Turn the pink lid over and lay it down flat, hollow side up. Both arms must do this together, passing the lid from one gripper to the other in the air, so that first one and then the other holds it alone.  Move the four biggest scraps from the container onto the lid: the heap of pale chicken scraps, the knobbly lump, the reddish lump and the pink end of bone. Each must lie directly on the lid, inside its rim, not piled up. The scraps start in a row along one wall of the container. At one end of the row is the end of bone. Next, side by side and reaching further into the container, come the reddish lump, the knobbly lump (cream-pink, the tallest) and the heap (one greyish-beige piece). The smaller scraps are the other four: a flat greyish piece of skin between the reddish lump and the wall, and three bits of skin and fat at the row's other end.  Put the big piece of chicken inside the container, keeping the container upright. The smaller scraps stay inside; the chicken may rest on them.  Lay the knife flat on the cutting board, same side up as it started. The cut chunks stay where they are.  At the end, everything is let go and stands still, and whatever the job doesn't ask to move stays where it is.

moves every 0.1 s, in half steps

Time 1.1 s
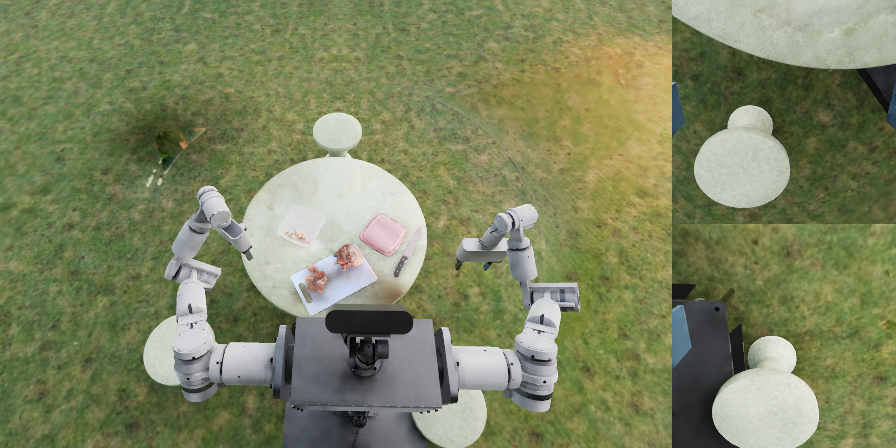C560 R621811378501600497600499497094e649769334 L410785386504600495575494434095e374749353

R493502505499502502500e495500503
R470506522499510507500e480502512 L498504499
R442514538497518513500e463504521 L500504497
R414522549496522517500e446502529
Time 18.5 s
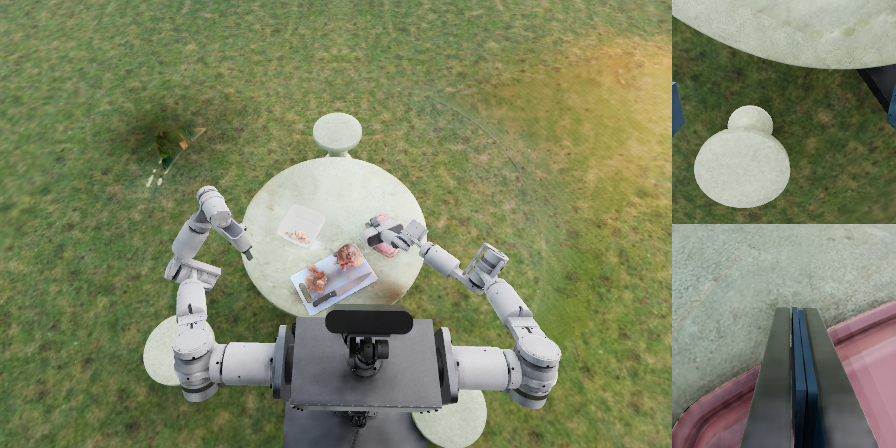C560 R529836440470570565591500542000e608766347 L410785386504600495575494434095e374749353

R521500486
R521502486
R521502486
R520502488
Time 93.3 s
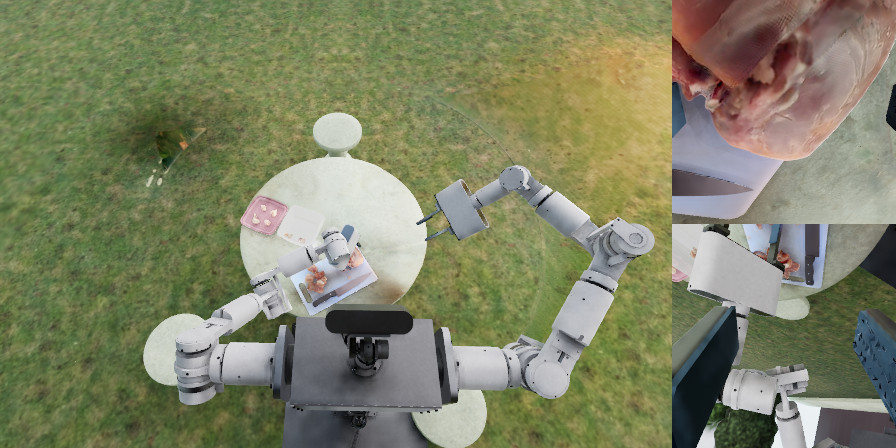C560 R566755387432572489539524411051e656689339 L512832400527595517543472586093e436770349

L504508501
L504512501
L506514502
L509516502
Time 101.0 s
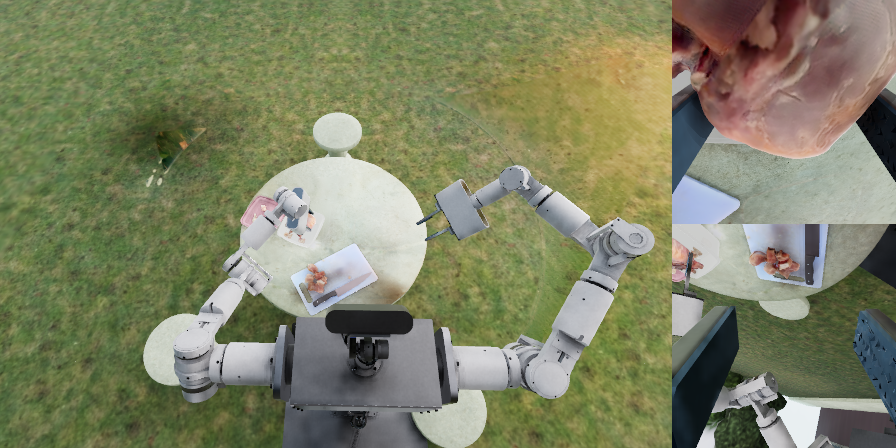C560 R566755387432572489539524411051e656689339 L468818434520595523514474596064e416757360

L511518506502500507490
L511518506
L506518502502498501490
L503520500
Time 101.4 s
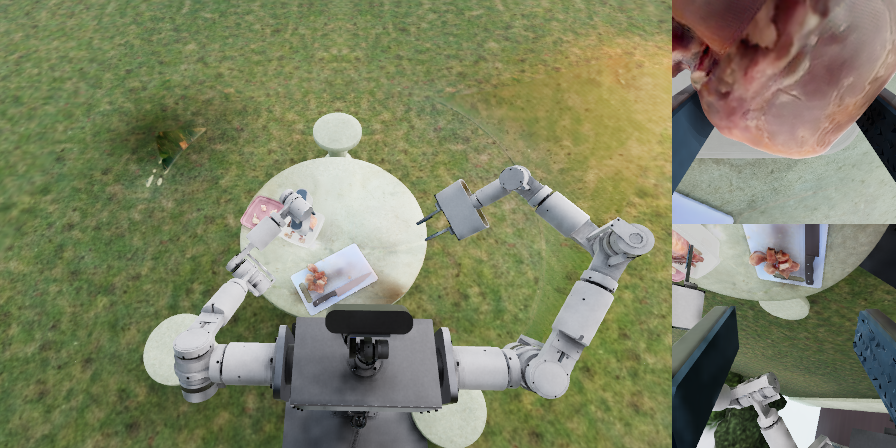C560 R566755387432572489539524411051e656689339 L469822435517595525513473595064e418757360

L500522500
L500524500e496498502
L500522500e495496503
L501522498
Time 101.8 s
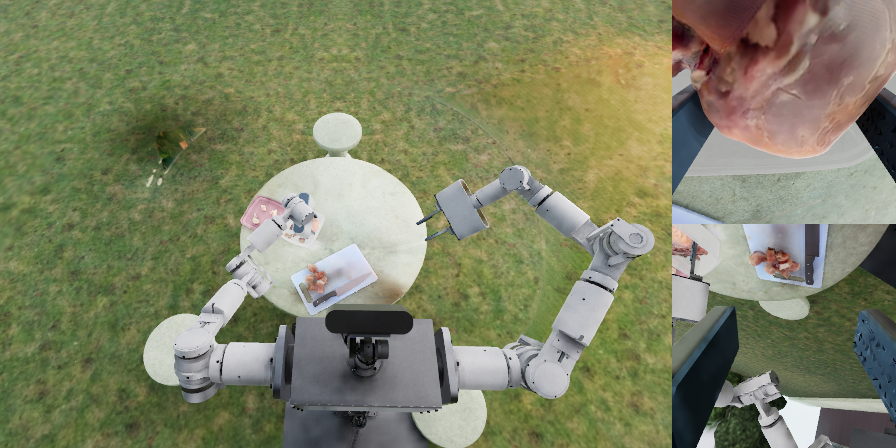C560 R566755387432572489539524411051e656689339 L471826435518595525514473595064e418758359

L499512502
L500512500
L500516500
L500512500
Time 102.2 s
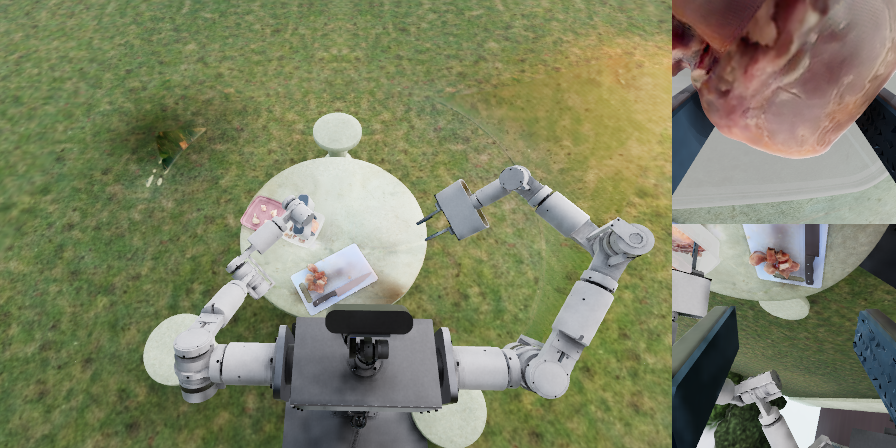C560 R566755387432572489539524411051e656689339 L470830435518595525513473595064e418759359

L500512500
L500512500
L500508500
L498508499
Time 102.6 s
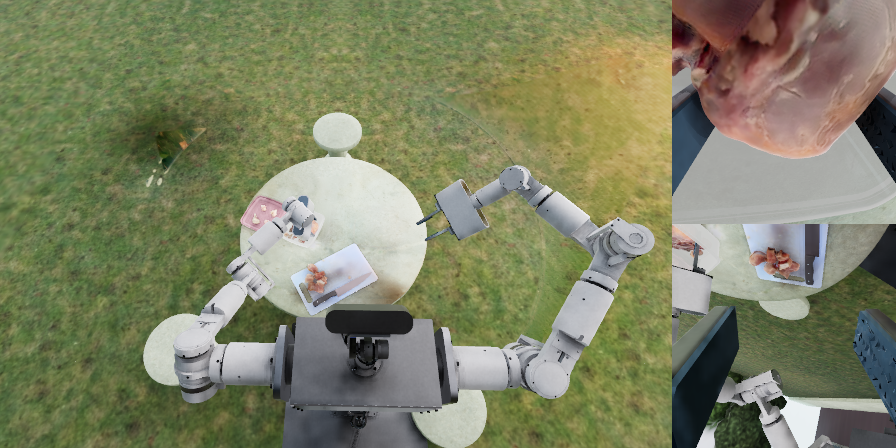C560 R566755387432572489539524411051e656689339 L470832435517595525513473595064e418760359

L500510500e495492503
L500508500e495490506
L497502500499500502514
L500502500499500502513
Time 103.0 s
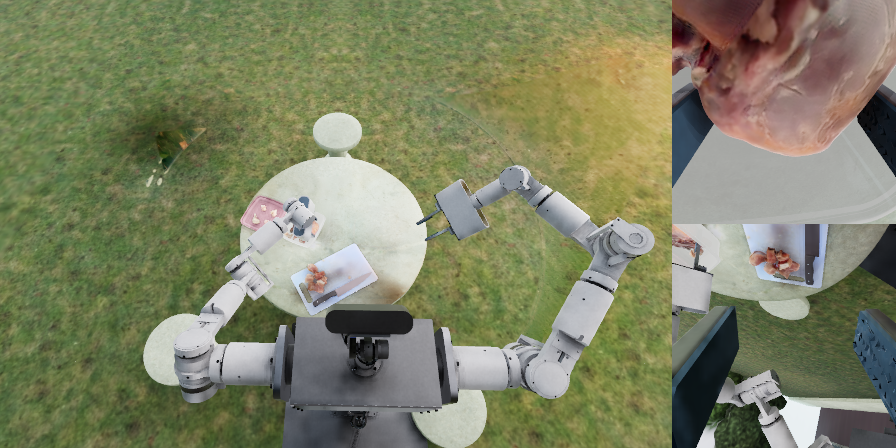C560 R566755387432572489539524411051e656689339 L470833435517595525513473595071e418759359

L500500500500500500509
hold
hold
hold
L500492497
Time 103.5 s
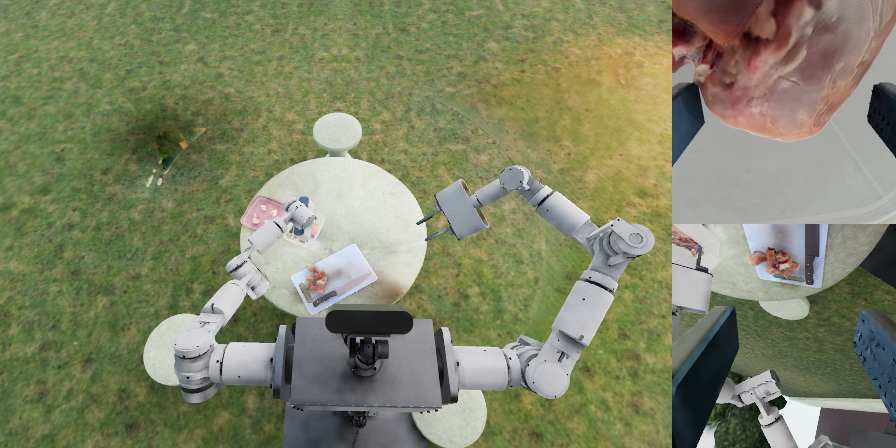C560 R566755387432572489539524411051e656689339 L470832435517595525514473595076e417759359

L498482496
L498480496
L497482495
L497490498
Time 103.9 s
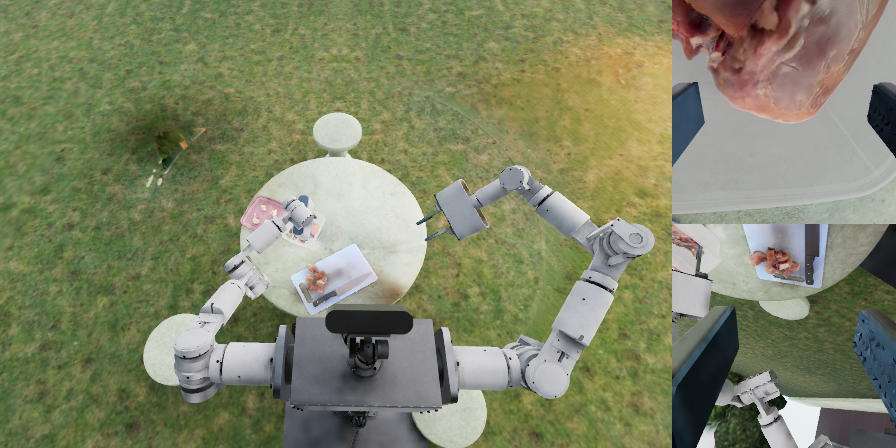C560 R566755387432572489539524411051e656689339 L470829434517595525514473595076e416758359

hold
hold
hold
L493482499e496492505
L477440497492498504500e495464516
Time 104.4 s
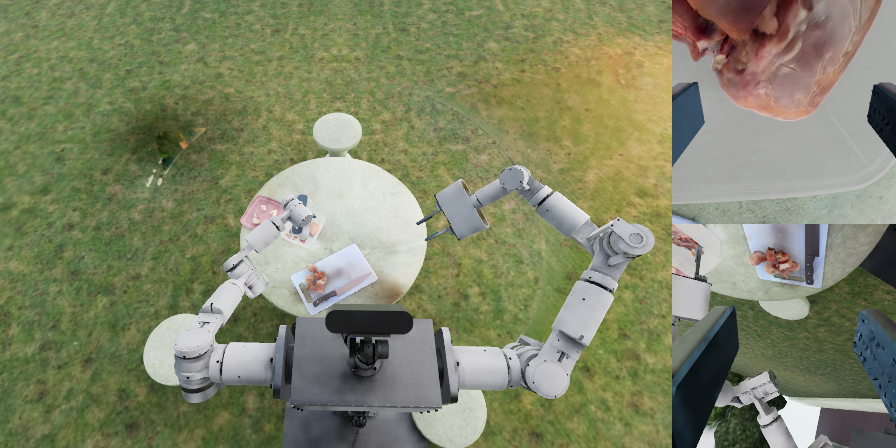C560 R566755387432572489539524411051e656689339 L468825434516596523514474596076e415756360

L462394493485496506500e497428529
L458354485485498506500e492408532
L455350469482502506500e489406527
L464368468486504504500e492416519
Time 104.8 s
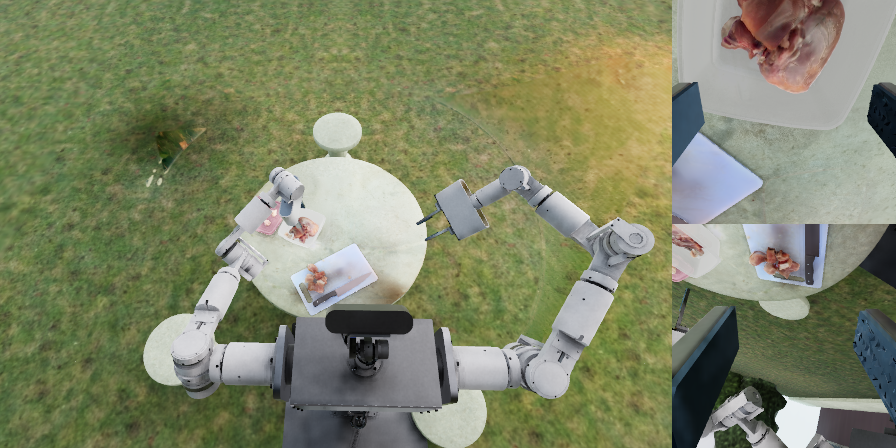C560 R566755387432572489539524411051e656689339 L459797429511599512514487598076e414739366

L479410478493502502500e494446511
L492464491e498478503
L500494500
hold
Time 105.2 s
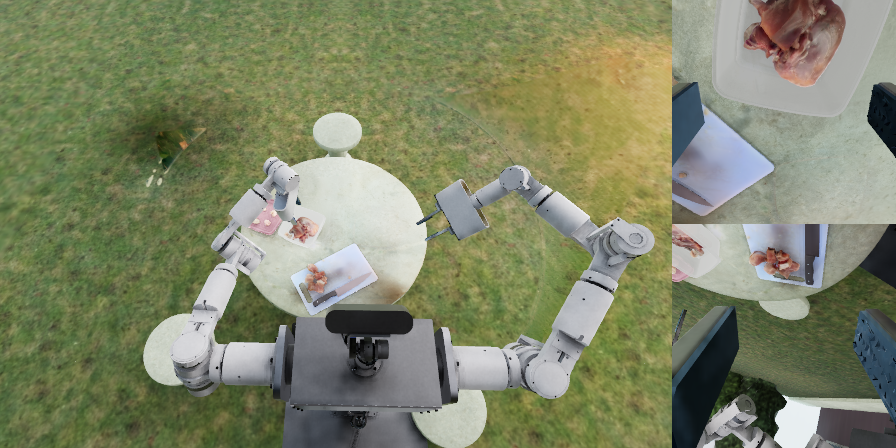C560 R566755387432572489539524411051e656689339 L457789427511599509515489598076e413733367

hold
hold
hold
hold
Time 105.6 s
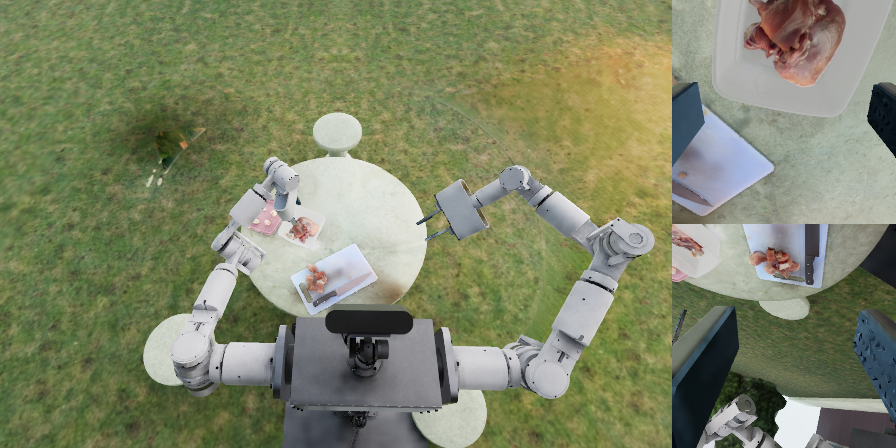C560 R566755387432572489539524411051e656689339 L457789427511599509515489598076e413733367

hold
hold
hold
hold
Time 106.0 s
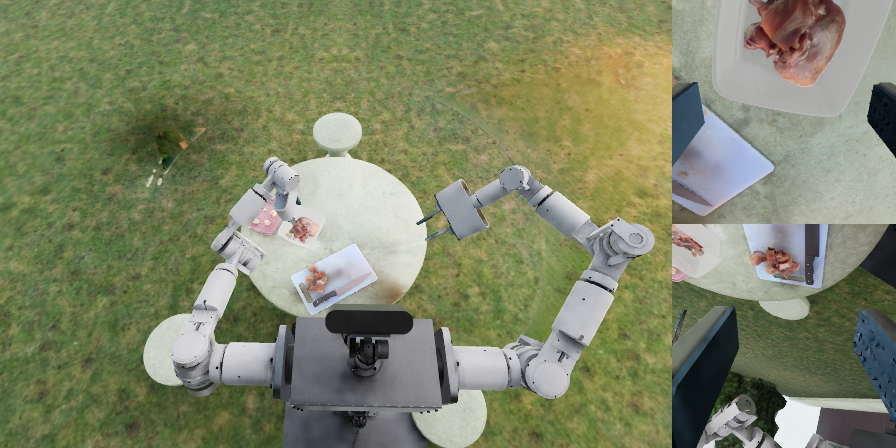C560 R566755387432572489539524411051e656689339 L457789427511599509515489598076e413733367

hold
hold
hold
hold
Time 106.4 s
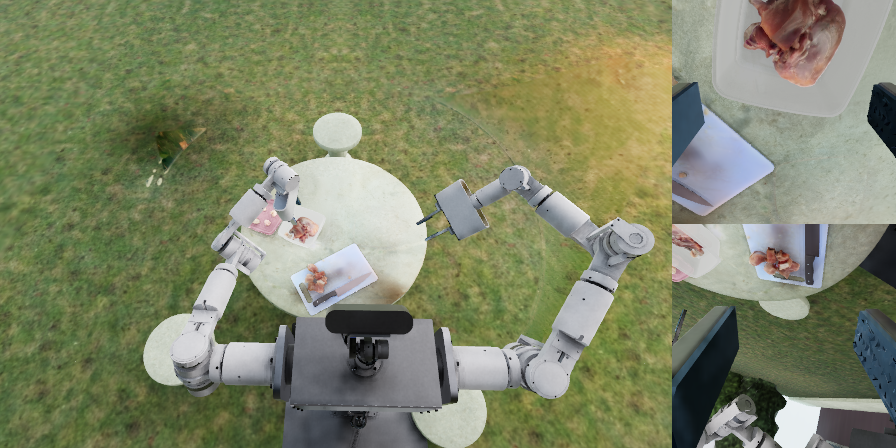C560 R566755387432572489539524411051e656689339 L457789427511599509515489598076e413733367

done
